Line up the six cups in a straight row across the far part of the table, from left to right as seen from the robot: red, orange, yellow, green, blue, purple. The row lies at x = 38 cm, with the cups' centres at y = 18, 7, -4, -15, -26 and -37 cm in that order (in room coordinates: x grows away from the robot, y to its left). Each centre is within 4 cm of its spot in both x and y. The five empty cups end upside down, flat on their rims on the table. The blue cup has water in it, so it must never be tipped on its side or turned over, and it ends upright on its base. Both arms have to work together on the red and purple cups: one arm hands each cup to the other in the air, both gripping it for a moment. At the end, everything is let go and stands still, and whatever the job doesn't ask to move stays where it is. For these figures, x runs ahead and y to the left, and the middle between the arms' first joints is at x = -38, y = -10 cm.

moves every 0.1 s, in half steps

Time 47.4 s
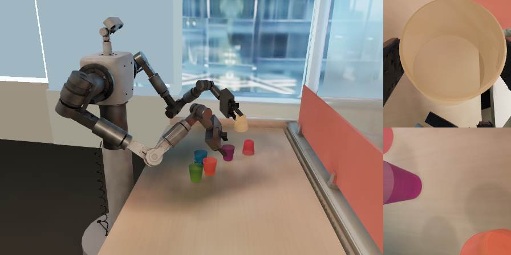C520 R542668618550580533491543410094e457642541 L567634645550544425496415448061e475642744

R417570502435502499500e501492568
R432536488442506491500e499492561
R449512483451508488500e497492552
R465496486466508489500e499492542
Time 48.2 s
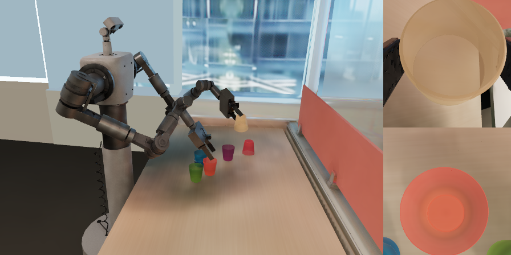C520 R527675615557582492486500401094e456640555 L567634645550544425496415448061e475642744

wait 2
L504508495504500499490e502498494
L513532481513502498490e511492480
L523560463524506497490e521484463
L527584450534510494490e527478446
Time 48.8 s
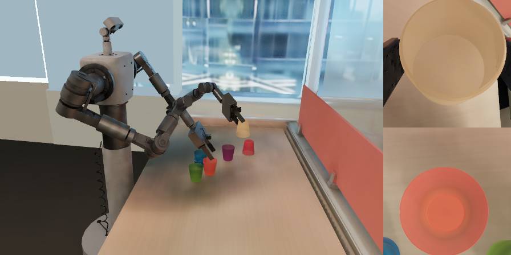C520 R527675615557582492486500401094e456640555 L570641641549550429494421440061e477640740

L527598444543514491490e531470432
L527604446552516488490e534462423
L527598452558520485490e533454418
L525588464558522484490e532450418
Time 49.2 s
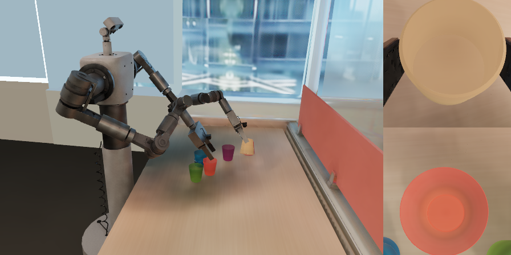C520 R527675615557582492486500401094e456640555 L576666630546572449476454414061e485632723

L523570476559522482490e526448422
L523552489554520482490e520450427
L522532497547518484490e515456437
L518518502536514487490e509464453
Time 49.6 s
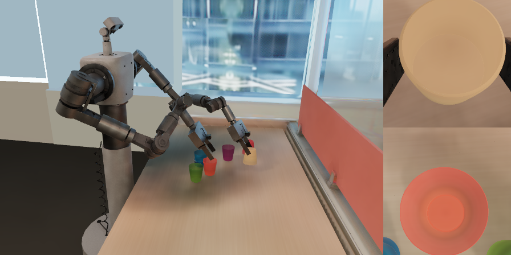C520 R527675615557582492486500401094e456640555 L580677628550582471460492409061e488623710

L512506502521508492490e505478472
L506500502508502496490e502490488
hold
hold
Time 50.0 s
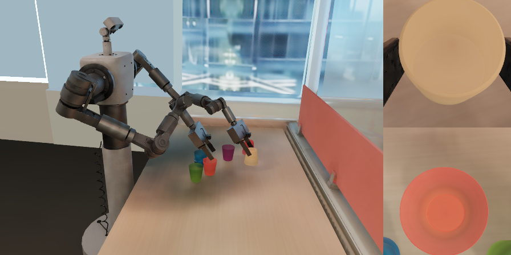C520 R527675615557582492486500401094e456640555 L582678628552582475458499409061e489620707

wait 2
R497510501 L500510500
R497520501 L498520499
R497524503 L497522501
R495526503 L497526501
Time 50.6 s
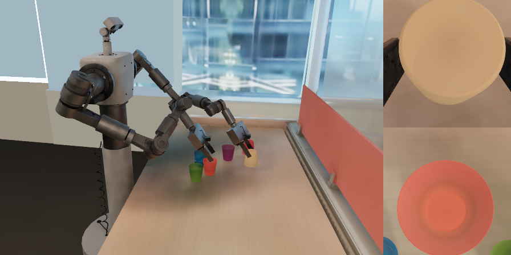C520 R527678615557582492486500401094e455642555 L581680628552582475458499409061e488621707

R497528501 L499528502
R500528500 L500528500
R500526500 L498526499
R498526499 L498524499
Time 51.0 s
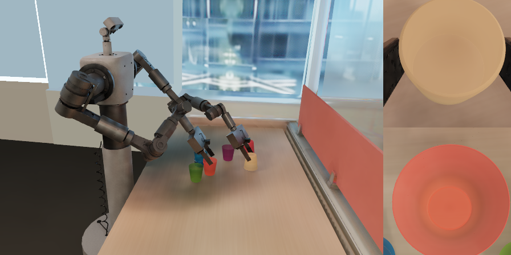C520 R526683616557582492486500401094e453644555 L582686629552582476458499409061e487623707

R498526499 L500518500
R500524500 L500512500
R500516500 L500506500
R501510498
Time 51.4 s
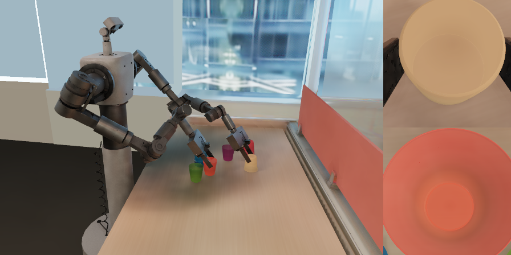C520 R526687616557582492486500401094e452645554 L582688629552582475458499409061e487624706

R501504498500500500466 L500502500502500501519
R500502500500500500466e492504506 L500500500502500501519
R500500500500500500484e494504506 L500500500500500500508
R500502500500500500484
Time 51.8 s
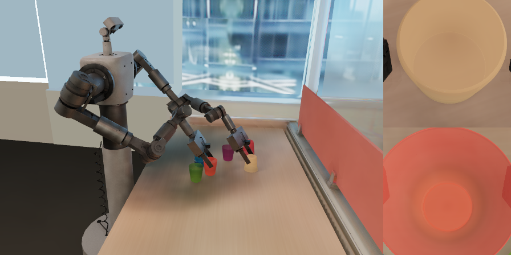C520 R527688616558581492486500401076e451646554 L582689629552582476458500409079e487624706

R500502500500500500484
hold
R500490500 L500490500
R500480500 L500480500
R502470501506500500490 L497466501493500502500
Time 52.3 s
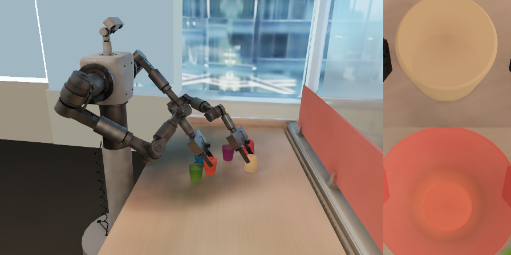C520 R527685616557582492486501401076e451646553 L581686628551582475458498409079e487624707

R508458503515500499490 L495456503486498504500
R514458503524500497490 L491460508477496507500
R521464501531500496490 L487464506468494508500
R527466503535500495490 L481468513465492510500
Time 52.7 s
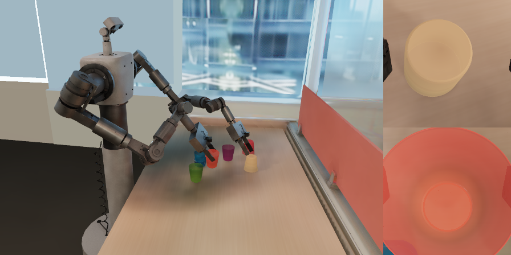C520 R530676617559580508487520403076e451647548 L579677629549578461461479410079e486628716

R528468503537500497490 L477468513465494510500
R530466504535498497490 L477468513467494510510e486530561
R532464504535500495490 L479466514467494510510e483528558
R532464504535500495490 L478466516465494510500
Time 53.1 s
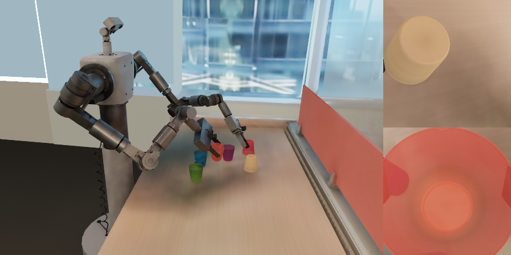C520 R536669619561573529489545411076e448650540 L574669631545570444468455417088e483635727

R531466502535500497490 L476468515465494511500
R531466502535500497490 L477466513465494510500
R530466504537500496490 L477464513465494510500
R530466504537500496490 L476466515465494510500
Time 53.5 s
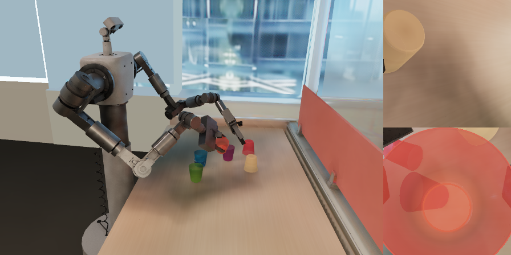C520 R543661620563561548491568427076e444653535 L569661634543556430475432431088e476642735

R531466502535500497490 L477464513465494510500
R532464504535500497490 L477466513465494511500
R532464504535500495490 L477466513465494511500
R530464504535500495490 L476466515467494510500
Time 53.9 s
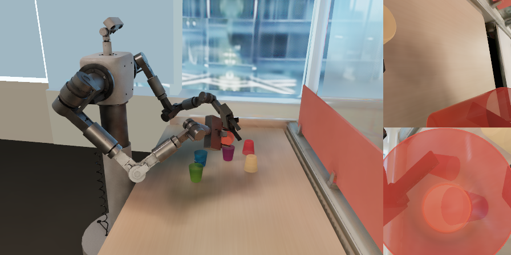C520 R549653622565544562494584447076e441655532 L564653637543540419484415450088e468649741

R531464502537500497490 L477464513467494510500
R531466502537500497490 L477466511465492510500
R528468503535500497490 L479468512465492510500
R524472504537498497490 L482474511465494511500
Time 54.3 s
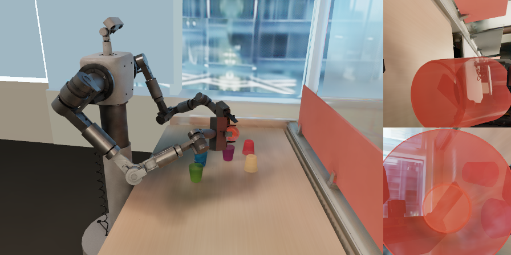C520 R555646622565527571497594467076e439656532 L561647640545524414491405469088e459655743

R520474503537498496490 L484476509465494510500
R516482501535500497490 L487482508465494510500
R512484502534500499490 L490486505467494510500
R508488503525500500490 L494490504477496507500
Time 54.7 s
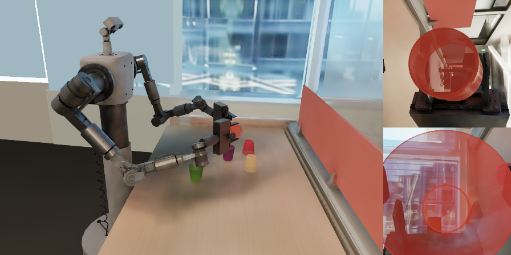C520 R559641622565505576500600493076e436658536 L558641641548504412499400495088e450660742

R504494501517500499490 L495494503486498504500
R502498501508500501490 L497498501493498502500
hold
hold
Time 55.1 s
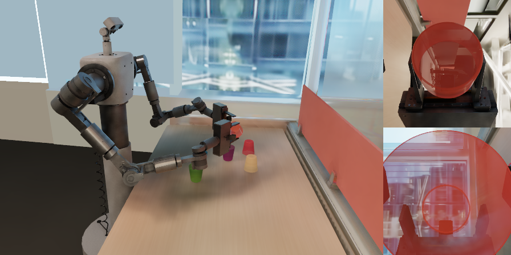C520 R559641622565501576500600499076e434659538 L557641641549500413500400500088e448662741

hold
hold
R502500507 L503502492
R501500515 L505504485
R502500520 L504502480
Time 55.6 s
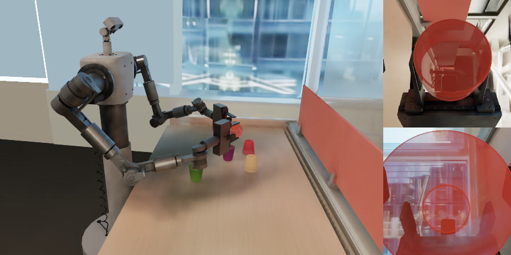C520 R559641624565501576500600500076e435659539 L558642640549500413501400500088e448662739

R502500520 L503502480
R501498515 L501500484
R501498511 L499500489
R500500506 L500500494500500500460
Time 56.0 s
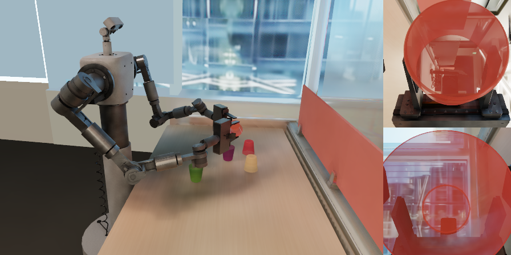C520 R560641627565501576500600499076e435658541 L558642637549500413501400500079e449662737

L501500498500500500460
L500500500500500500475
L500500500500500500484
L500500500500500500484
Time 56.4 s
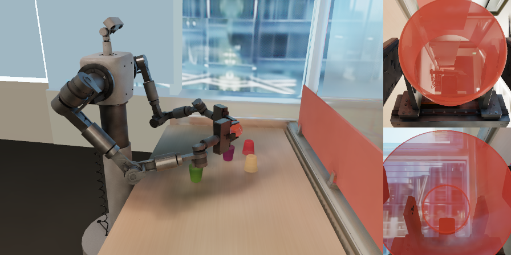C520 R560641627565501576500600499076e435658541 L558642637549500413501400500061e449662737

L500500500500500500484
R501500498500500500518
R501500498500500500518
R499500491500500500509 L501500509
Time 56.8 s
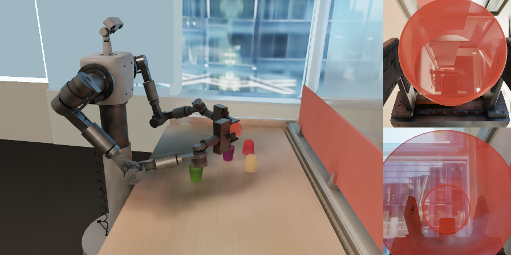C520 R560641627565501576500600499094e435658541 L558642637549500413501400501061e449662737

R499500485 L503500518
R499500478 L502500520
R498500474 L503500524
R498496474496500499500 L503496524502500501490
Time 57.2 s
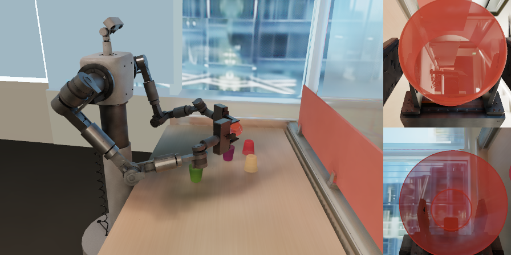C520 R559640624565500576500600500094e435659539 L558642640549500413501400501061e449661739

R497492476 L503490524504500499490
R501494485 L500492513
R499492485487500502500 L502492513513500500490
R499486478474500502500 L502486520523500499490
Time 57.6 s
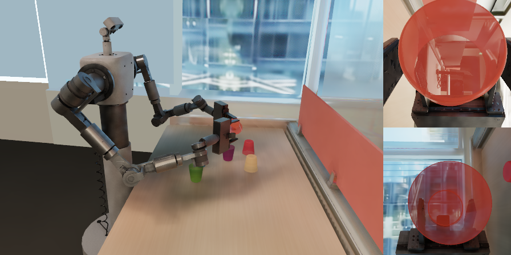C520 R558639621564504577498600496094e436658535 L559641644549504413502400496061e450660743

R501482471466502499500 L504482525534500494490
R501486473464500501500 L503484524535502495490
R501484473461500502500 L504482525535500495490
R501482473461500502500 L504484525535500495490
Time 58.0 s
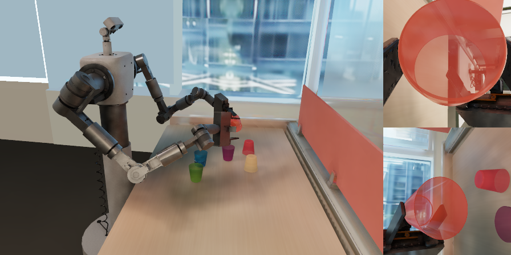C520 R558636615564527572496595468094e445651524 L559637650549527417499405468061e459654747

R501484477464500501500 L504486520535500495490
R501486479466500501500 L504486518534500494490
R500490487477500501500 L502488513525500496490
R501492490485500499500 L501492509515500499490
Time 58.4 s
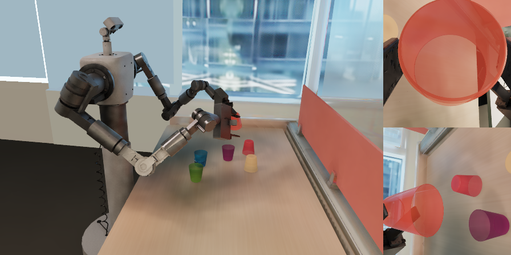C520 R558633611564542565496586449094e454644521 L560635653550542424496414449061e467648749

R500498494494500500500 L501496503506500500490
hold
hold
hold
L506510500504500499490e501500496
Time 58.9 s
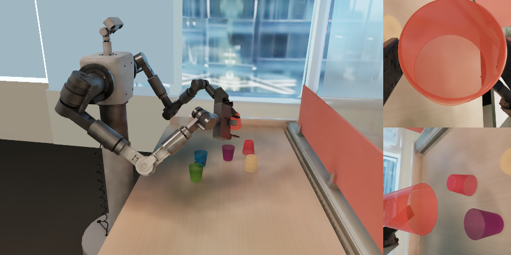C520 R558633611564543564496585447094e454643521 L560635653550544425496415447061e469647748

L526534498515500494490e509496480
L550562496528500490490e517492461
L563586496542500489490e525486443
L568600497552504488490e530480430
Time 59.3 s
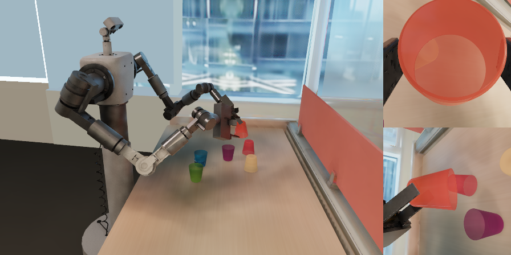C520 R558633611564543564496585447094e454643521 L571650654553558438490432428061e473645740

L564606498561510489490e533474420
L555600499565514488490e532470418
L546586503565516490490e528468421
L534568507562516491490e525466426
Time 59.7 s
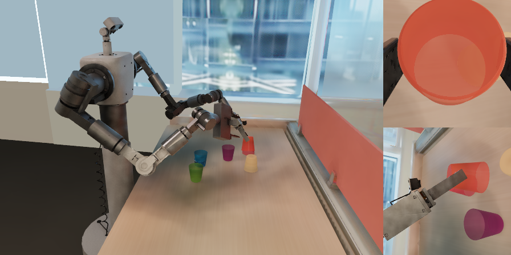C520 R558633611564543564496585447094e454643521 L581670654553575461478468408061e478639726

L523548508553516492490e519470437
L515532507542514495490e512476451
L509516503524510497490e508484471
L504504499509504499490e504492489
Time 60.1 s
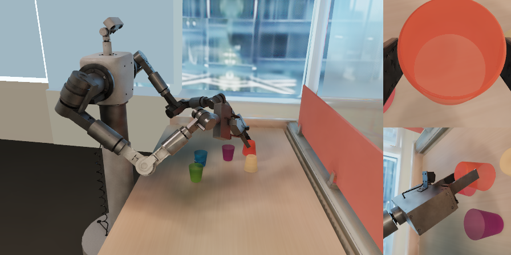C520 R558633611564543564496585447094e454643521 L584677656554582480467499405061e481635716

hold
hold
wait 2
R489518520493496502500e504498512
R458566564474490508500e510496539
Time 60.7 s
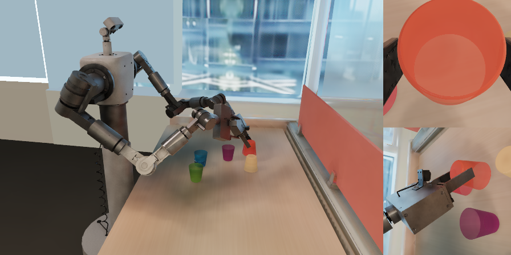C520 R556638613562547562495582443094e455643524 L585677656554582481467499406061e481634716

R418618608454480512500e516494571
R384642628437474513500e518492599
R370642613424476506500e516486617
R371618584420480499500e510480623
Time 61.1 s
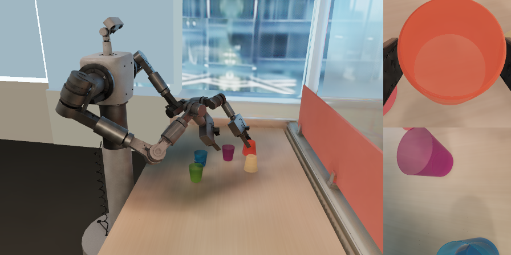C520 R532667635549577540502545411094e458641543 L585677656554582481467499406061e481634716

R389580549423484489500e503478619
R413538526434490482500e497476604
R439510513449496481500e494480582
R468496508470498488500e496486551
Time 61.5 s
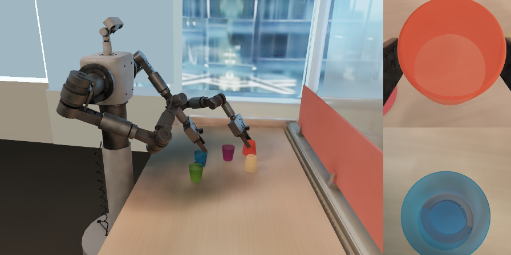C520 R517675640556583509509504401094e458637561 L585677656554582481467499406061e481634716

R488496504489498494500e497494520
R497498503
hold
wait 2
R499510497 L499510502
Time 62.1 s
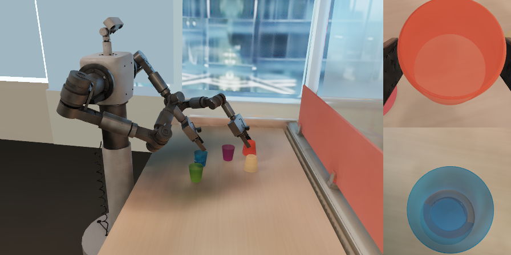C520 R515675641558582506510500401094e457637564 L585678656554582481467500406061e481635716

R499518496 L498520499
R497524495e469530504 L497524501
R497526495e462536506 L497526501e503502516
R496530499 L500526500e504500518
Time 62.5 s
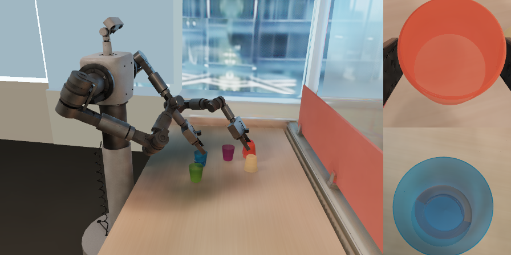C520 R515679640558582505510499401094e453641564 L584681655554582481467499406061e481635716

R498528499 L501528504
R500528500 L499528502
R500528500e475520504 L498528499
R500526500e473520506 L500522500
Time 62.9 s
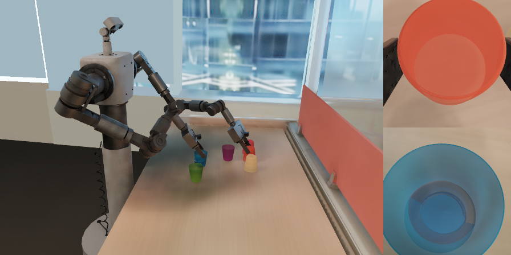C520 R515685640558581505510499401094e449644564 L584687655554582481467499406061e480636718

R498524499 L500516500e507496511
R498516499 L500508500e508492513
R498510499
R500506500500500500466 L500500500500500500518
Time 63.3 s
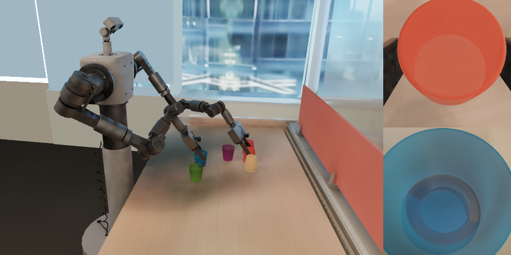C520 R515688640558582506511499401085e447646564 L584688655554582481467500406066e481636719

R500502500500500500466 L500500500499500502518
R500500500500500500484 L499502502499500502508
R500500500500500500483
R500500500500500500483
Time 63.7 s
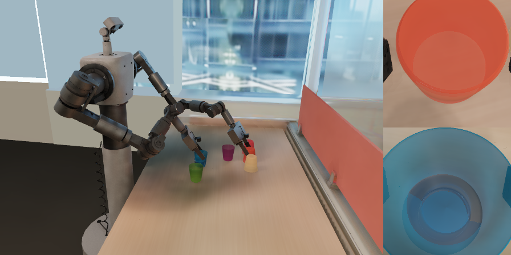C520 R515688640558582506511500401077e447646564 L584689655553582481467499406078e481636719

hold
R500494500 L500488500
R500488500 L500474500
R500472500 L500446500
R500458500e504490512 L500422500
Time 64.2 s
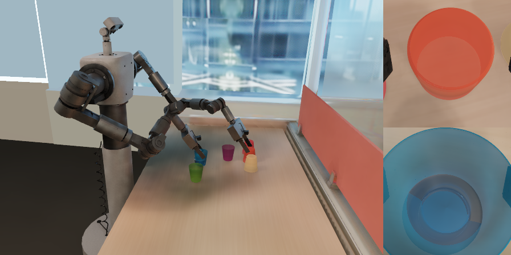C520 R515686639558582505510499401077e448645564 L584684655553583481467499406078e482634720

R501454503e508488515 L503412499501500498516
R501454503 L502412501500500500516e530462510
R501466503 L500436500e525468513
R501480503 L502460501
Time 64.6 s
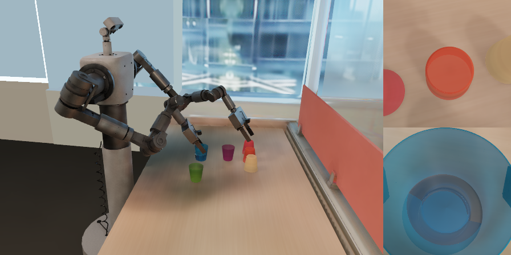C520 R515677639558582505510499400077e450643566 L584665655554582480467499406094e488627721

R499490502 L500484500
R500496500
hold
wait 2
R513500494e503498497
